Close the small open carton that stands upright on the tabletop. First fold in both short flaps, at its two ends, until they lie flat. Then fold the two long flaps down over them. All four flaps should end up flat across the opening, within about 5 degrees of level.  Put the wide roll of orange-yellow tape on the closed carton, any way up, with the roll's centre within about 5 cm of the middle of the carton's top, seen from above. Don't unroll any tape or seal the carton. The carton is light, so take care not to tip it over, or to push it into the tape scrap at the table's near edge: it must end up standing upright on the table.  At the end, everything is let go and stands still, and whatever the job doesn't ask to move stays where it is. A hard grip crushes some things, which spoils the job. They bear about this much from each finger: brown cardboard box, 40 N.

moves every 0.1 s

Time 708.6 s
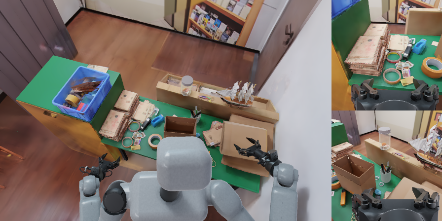C559 R609779368464556574590499544090e613748224 L419820361519559579598498478089e423777217

R497503503500498500460 L505500504500503500460
R494506505499497499460 L510500508500505501460
R492507507499496499460e512478506 L512500511501506501460
R492507507499496499460e513472506 L512500511501507501460e471492508
R493511505498496499460 L511500510500507501460e467489508
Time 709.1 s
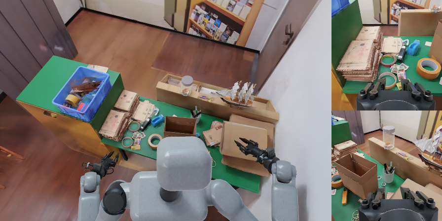C559 R606781370460557572587499549029e617743226 L423820365525558577595500469027e415777220

R493509506498496499464 L511502508499507501465
R495507505499498499480e509484507 L508502506500504500481
R495506505499498499495e509481507 L508500507501504500500
R493509504498496499500 L511500509500506501500e474490510
R492508507499495499500 L512500511500507501500e467487514
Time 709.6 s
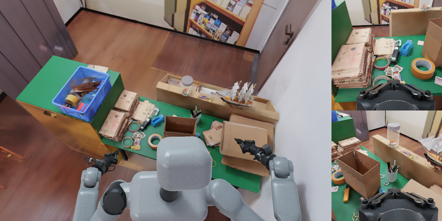C559 R603784373457559569584498554000e621737230 L428820369532559575592501460000e405774226

R493508507499496499500 L512502509500507501500
R492508507499496499500e510489512 L511502509500506501500
R492508507499496499500e511487513 L512500510501506501500
R494507504499497499500 L508500507501504501500e478488512
R495505505499497499500 L508500507500505501500e475485514
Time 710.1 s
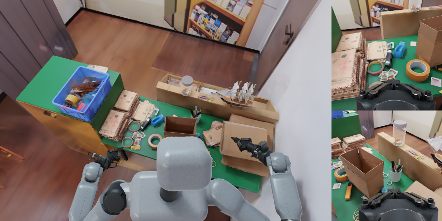C559 R600788376454560566581498559000e626734235 L433820373538558572588503452000e394771233

R494506506499497499500 L510502507499506501500
R492508507499496499500 L512501509500506500500
R492509507499496499500 L512501510500507500500e478490520
R493508507499496499500 L512500510501507501500e475486523
R492508507499496499500e509493515 L510501510501506502500
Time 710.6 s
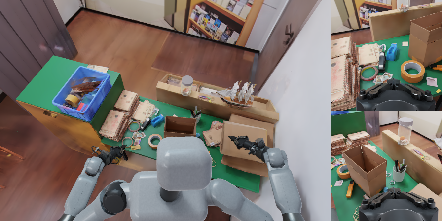C559 R597791380451562562577497564000e630733241 L439820377545559567581504442000e383766243

R494506505e506493511 L508501506500504501500
R495506504499497500500 L507500507500504500500
R495506506499497499500 L510500509500506500500e481487522
R493508507499496499500 L511500510500507501500e478483527
R491509507499496499500 L510501510500506502500
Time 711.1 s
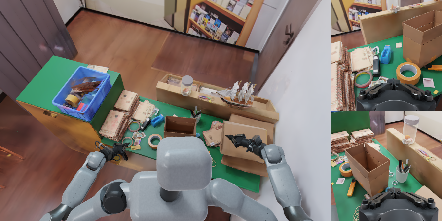C559 R594794383449563558573497568000e634732247 L444820381550560563575506435000e376762253

R492509507499496499500 L511501510500506501500
R492508507499496499500 L512500510501507501500
R495505505 L507500507501504501500e488487520
R494506505500497500500 L508501506500504500500e488485521
R494507506499497499500 L510502507500506501500
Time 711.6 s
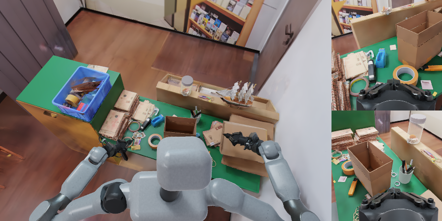C559 R591797386446564555570497572000e637731253 L449821385555560559569507428000e370757265

R493509506499496499500 L510501510500507501500
R492508507499496499500 L511500510500506501500
R492509507499496499500 L510500511500506501500
R491508507499496499500 L511501510500507501500
R494506504499497499500 L506501508501504501500
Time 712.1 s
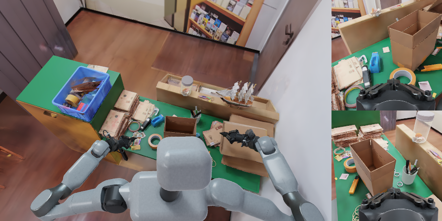C559 R587800389444566551565497576000e640731261 L454821390560561552560509421000e368757276

R494506504499497499500 L507500508501504500500
R494507505499497499500 L510500508500505501500e503513514
R492508507499496499500 L511499511500506501500
R492508507499496499500 L512499511501506501500
R492509507499496500500 L511500512501506500500
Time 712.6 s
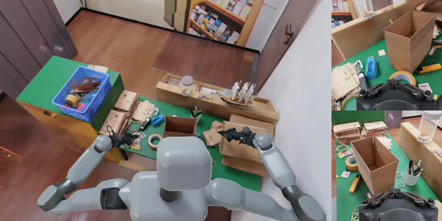C559 R584803392442567547561497579000e642732268 L459821394564561546552510415000e370765283

R492509506499495500500 L511500511500506500500
R494507504499497499500 L507500508500504501500
R494506504499497499500 L508499508500504501500
R493507505499497499500 L510500509500506501500e503507517
R492508507499496499500 L511500511501506500500e504507520
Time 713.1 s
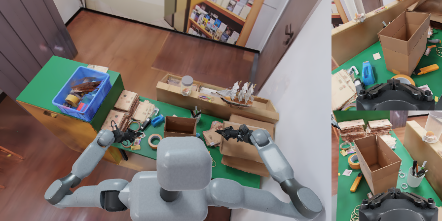C559 R581806395440568542556497583000e643732275 L464821398567562540543511411000e373770291

R492508507499496499500 L510500511501506501500
R492509507499496499500 L512501510500506501500
R492509506499496499500 L512499511500506500500
R494506504499497499500 L507500508500504500500
R494506504499497499500 L507500508501504501500
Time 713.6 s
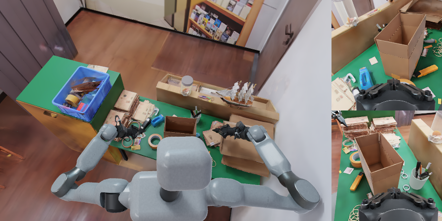C559 R578809398439570538551497586000e644732283 L469821402570563534534512407000e377775299

R493507505499496499500 L510500508501506501500
R492508506499496499500 L512499510501507500500
R492508507499496499500 L510500512500506501500
R492509506499496499500 L511501511500506501500
R492509507499496499500 L512500511500506501500
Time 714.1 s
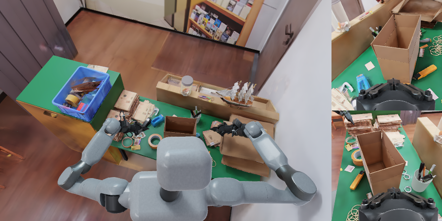C559 R575812402438571533545498589000e644732290 L475822406572564526523513404000e381778309

R494507504499497500500 L507500507500504501500
R494506504499497500500 L508499508501504500500
R494507505499496499500 L509501509501505501500
R492508506499496499500 L512501510500506501500
R491508507499496499500 L511500510500506501500
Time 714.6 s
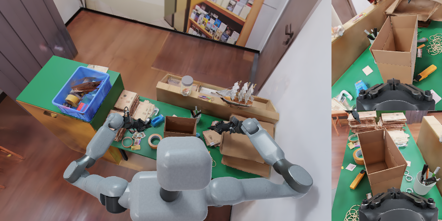C559 R572815405437572529540499591000e644733298 L479822410574565520514514402000e385779317

R492508505499496499500 L510500510500506501500
R493507505500496499500 L509500509500506501500
R494507504499497499500 L508500509501505500500
R495507504 L507500508501504500500
R495506504499498500500 L506501506500503501500
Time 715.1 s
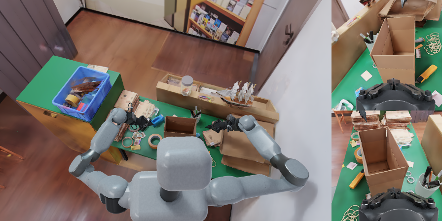C559 R569818407436573525536499593000e643733304 L484822414574565514506515401000e390779325

R496506503499497499500 L507500506500503501500
R496505503 L506500505500503500500
R496504503 L505500504500503500500
R497504502500498500500 L504500504500503501500
R497504502 L505500504
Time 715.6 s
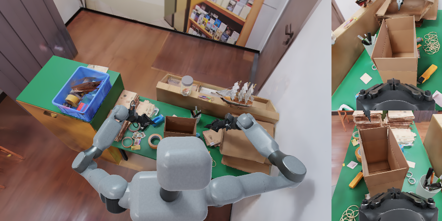C559 R567819409436573523533499595000e642734308 L486822416574566510501515401000e393779329

R498504502 L505500504500502500500
R497504502499499499500 L504501503500503500500
R498504502 L504500504e501493509
R497503502499498500500 L504500504500502501500e500492508
R498503502 L503500503501503501500
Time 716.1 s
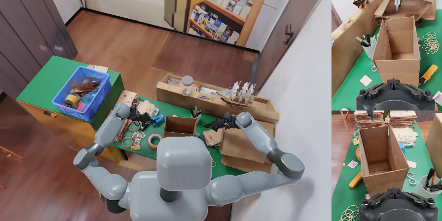C559 R566821410436574521531500595000e641734311 L488822418574566508497515401000e394777333

R498504502500498499500 L504500503
R497504501 L505501503500502500500
R497504502 L504500503500503500500
R497504502499499500500 L504499504
R499503501 L502500503e500493506
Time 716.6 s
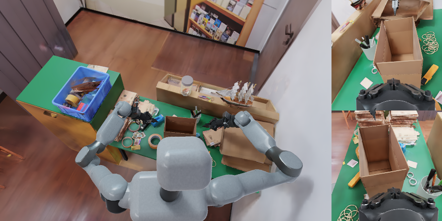C559 R565822411436574519529500596000e641734314 L490822420575566505493515401000e396777336

Le498494504
hold
hold
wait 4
R494501499 L506501498
R488502498 L512502496500501501500
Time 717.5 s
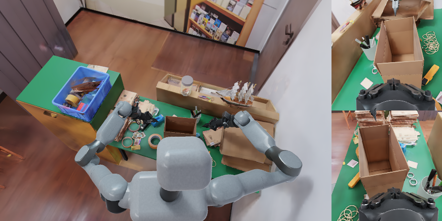C559 R564822411436574519529500596000e640734314 L491822420574567506493516401000e396776337

R485503497 L515503494
R485503497500499500500 L517503495
R489502497 L512502497
R488502498 L513502496
R486502500 L514502497
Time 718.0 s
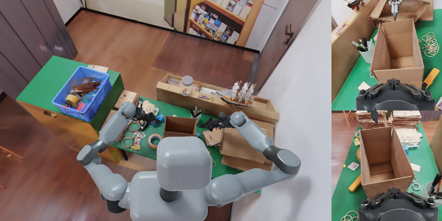C559 R558823411436574519528500596000e640735316 L497823418574567505493516402000e398777338

R483502500 L517502497
R484501500 L516503497
R485502500 L515504497
R485504500 L515505497
R484505500 L516506497
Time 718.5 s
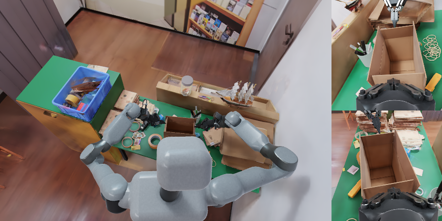C559 R551825411436574519528500596000e639735320 L504824417574567505492516402000e401778339

R489503500 L512505497
R490505499 L510507497
R490508500 L510509498
R488511499 L512511497
R490513499 L510514498
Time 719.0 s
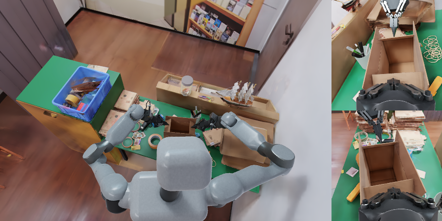C559 R546828412436574519528500596000e637737323 L509828417574567505492516402000e404780340

R492514499 L507515499
R495513500 L506514498
R497513500 L504514498
R498513500 L503514498
R500510500 L501511499
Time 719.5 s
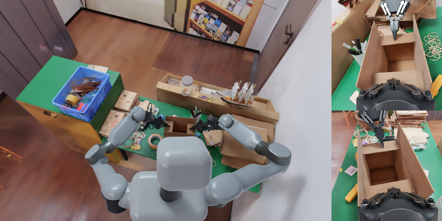C559 R544834412436574519528500596000e636738326 L511833416574567505492516402000e406782340

R500506500 L501507499
R500503501 L501503499
L502502498
R500489501 L503490499
R499477501 L504478499
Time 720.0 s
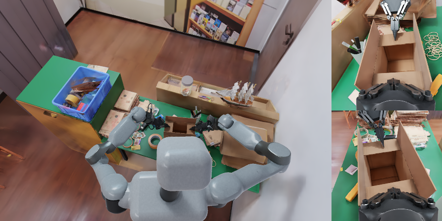C559 R544834411436575518528501596000e635738326 L511833416574567505492515401000e406782340

R495461506 L507463493
R492453510 L508456488
R486455523 L514459474
R483461533 L518464465
R486477530 L515480469
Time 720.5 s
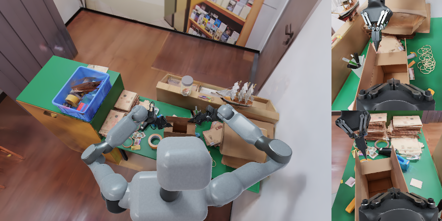C559 R539816420436574518528501596000e634735329 L516815406574567505493515401000e402779339

R490490522 L509493479
R494498516 L505500485
R494499515 L505500485
R494498515 L506499485
R494498516 L505499485
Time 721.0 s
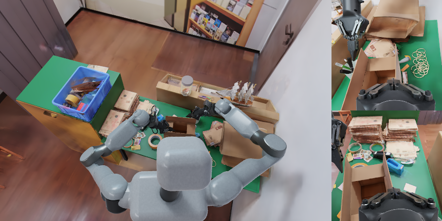C559 R536815427436575518528501596000e630735336 L519814398574567505492516402000e401781336

R494498516 L505499486
R495501515 L505503487
R495504513 L505506487
R495507512 L504508487
R495508512 L504509487
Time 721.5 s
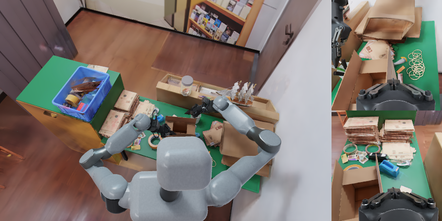C559 R535817434436574519528500596000e626736342 L521816393574567505492516402000e400783334

R495508512 L504509488
R496510506 L503512493
R497513501 L502515498
R499516498 L501516500
R500514498 L502513500
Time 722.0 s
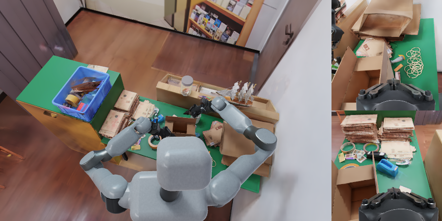C559 R533823436436574518528500596000e624738344 L521822391574567505492516402000e400784332

R499508493 L502507505
R499502489 L502503510e503495509
R499500484 L502501513e503494511
R501501484 L501501514
R501501489 L502501508
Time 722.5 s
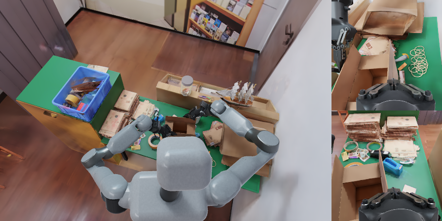C559 R532824431436574519528500596000e626738341 L522824396574567505492516402000e402783335

R501501489 L501501508
R501501487 L502501510
R501501484 L502501513
R501501484 L502501512
R501501490 L501501507
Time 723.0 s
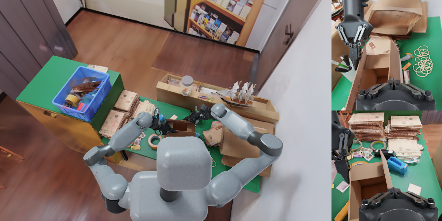C559 R532824424436574519528500596000e629738338 L523824401574567505492516402000e404783338

R501504490 L501503508
R500506489 L502506510
R500508485 L502507513
R501505489 L501506508
R501508492 L501508507
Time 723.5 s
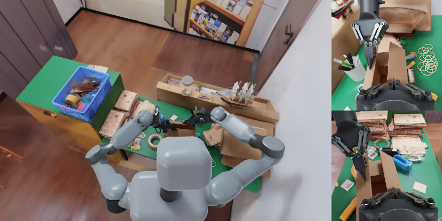C559 R531827420436574519528500596000e631738335 L523826406574567505492516402000e407783340

R501510493 L501511507
R500513491 L501512507
R501509493 L500508504
R501508496 L501508502
R501509498 L501510502
